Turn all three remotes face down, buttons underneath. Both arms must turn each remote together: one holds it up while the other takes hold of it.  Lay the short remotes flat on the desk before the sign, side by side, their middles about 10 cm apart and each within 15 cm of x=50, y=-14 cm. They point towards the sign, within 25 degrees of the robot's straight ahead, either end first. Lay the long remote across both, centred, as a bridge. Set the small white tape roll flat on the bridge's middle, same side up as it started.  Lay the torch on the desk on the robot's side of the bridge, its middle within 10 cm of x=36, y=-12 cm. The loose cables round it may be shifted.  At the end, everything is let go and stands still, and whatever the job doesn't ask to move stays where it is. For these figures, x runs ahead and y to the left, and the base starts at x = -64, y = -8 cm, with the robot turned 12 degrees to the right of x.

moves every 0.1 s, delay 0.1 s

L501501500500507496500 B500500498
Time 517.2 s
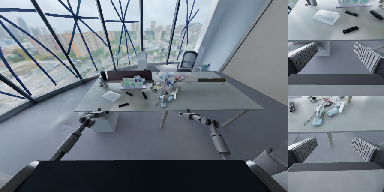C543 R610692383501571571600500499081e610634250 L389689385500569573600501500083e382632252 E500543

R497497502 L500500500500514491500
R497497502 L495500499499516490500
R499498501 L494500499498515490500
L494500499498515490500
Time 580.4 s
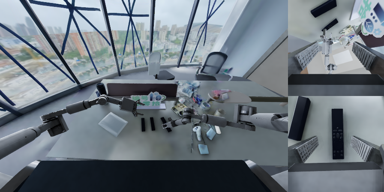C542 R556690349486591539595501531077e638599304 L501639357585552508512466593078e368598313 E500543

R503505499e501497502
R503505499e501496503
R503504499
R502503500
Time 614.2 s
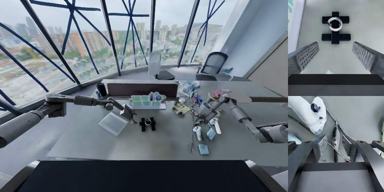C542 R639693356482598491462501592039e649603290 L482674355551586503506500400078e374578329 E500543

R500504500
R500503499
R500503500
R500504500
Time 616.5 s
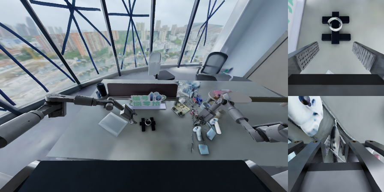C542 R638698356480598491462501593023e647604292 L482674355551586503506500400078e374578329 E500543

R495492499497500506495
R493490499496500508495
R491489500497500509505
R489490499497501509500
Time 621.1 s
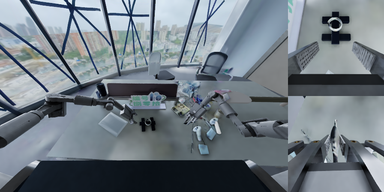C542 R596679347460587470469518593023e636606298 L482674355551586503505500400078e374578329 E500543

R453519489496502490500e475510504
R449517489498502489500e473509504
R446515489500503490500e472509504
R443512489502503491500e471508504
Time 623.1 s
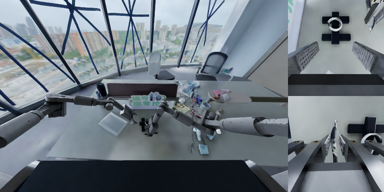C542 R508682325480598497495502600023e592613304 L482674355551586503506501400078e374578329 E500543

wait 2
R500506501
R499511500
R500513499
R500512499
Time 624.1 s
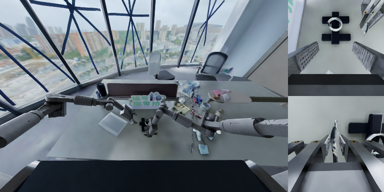C542 R507689326480598498495501600023e592614303 L482674355551586503506501400078e374578329 E500543

R501507500e504497504
R501507500
R501506500
R500505499
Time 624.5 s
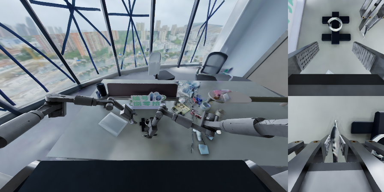C542 R507692325480598497495502600023e593614303 L482674355551586503506501400078e374578329 E500543

R500505500
R500503500
R500503500
R500504500
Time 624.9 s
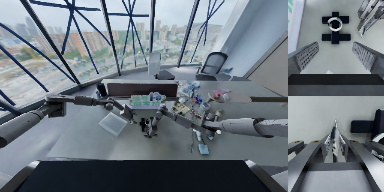C542 R507694326480598498495501600023e593614303 L482674355551586503506501400078e374578329 E500543

R500504499e503497503
R500504499e503497504
R501504500
R500504501
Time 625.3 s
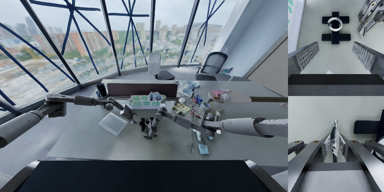C542 R507696325480598497494502600023e593614303 L482674355551586503506501400078e374578329 E500543

R500504500
R500504500
R500503500
R500503500
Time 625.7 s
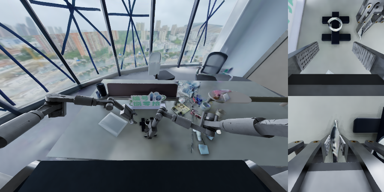C542 R507697326480598498495501600023e593614303 L482674355551586503506501400078e374578329 E500543

hold
Re503498503
Re503498503
hold
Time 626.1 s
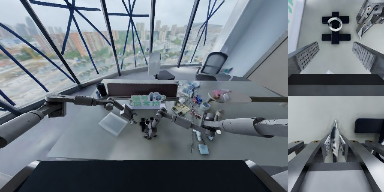C542 R507698325480598497494502600023e593614303 L482674355551586503505501400078e374578329 E500543

hold
hold
R500498500501500500525
R500497500501500500525
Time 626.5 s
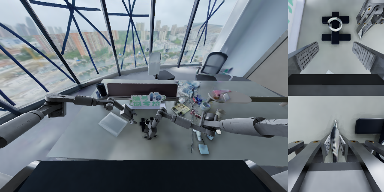C542 R507698325480598498495501600027e593614303 L482674355551586503506501400078e374578329 E500543

R500493500500500500521
R501491500500500500506
R502488500
R503487500
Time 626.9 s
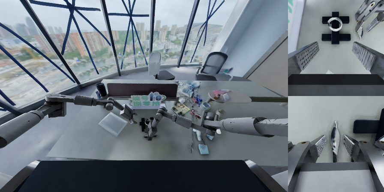C542 R507695325480598498494501600046e594613304 L482674355551586503506501400078e374578329 E500543

R503486501
R503486501
R503486501
R503489500
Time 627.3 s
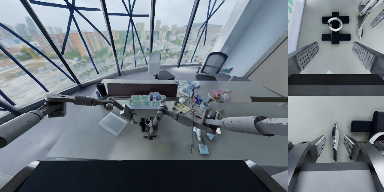C542 R509689325480598498494501600046e595612306 L482674355551586503505501400078e374578329 E500543

R504490500
R505488500
R506487501
R506487501
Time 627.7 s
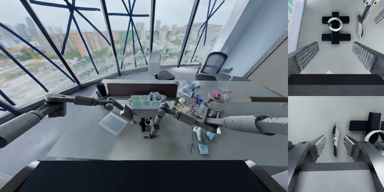C542 R511684325480598498494501600046e597611307 L482674355551586503505501400078e374578329 E500543

R506487501
R506487501
R507487500
R504491500
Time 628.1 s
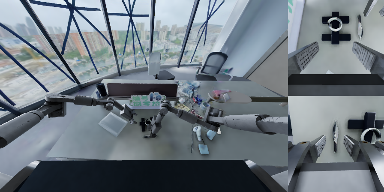C542 R513679325480598498494501600046e600609309 L482674355551586503505501400078e374578329 E500543

R503493501
R504493501
R503496500
hold
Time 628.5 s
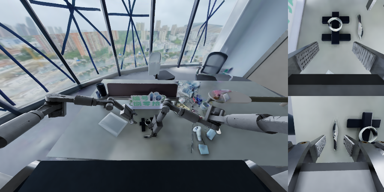C542 R514676325480598498494501600046e601609310 L482674355551586503505501400078e374578329 E500543

Re502497503
Re502497503
hold
hold
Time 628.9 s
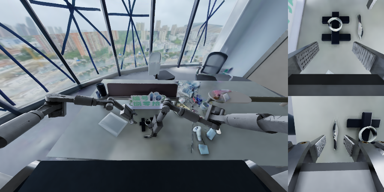C542 R514676325480598498495501600046e601608310 L482674355551586503505501400078e374578329 E500543

hold
hold
hold
hold
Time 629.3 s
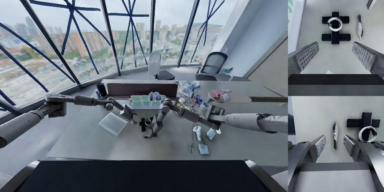C542 R515676325480598498494501600046e601608310 L482674355551586503505501400078e374578329 E500543

hold
hold
hold
hold
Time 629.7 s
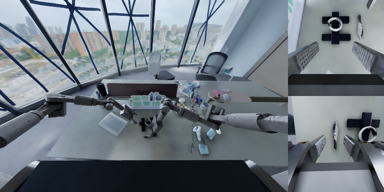C542 R514676325480598498494501600046e601608310 L482674355551586503505501400078e374578329 E500543

hold
hold
hold
hold
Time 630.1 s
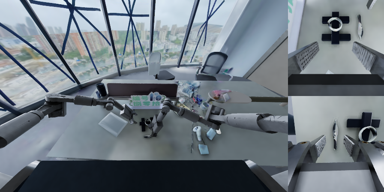C542 R514676325480598498494501600046e601608310 L482674355551586503505501400078e374578329 E500543

done
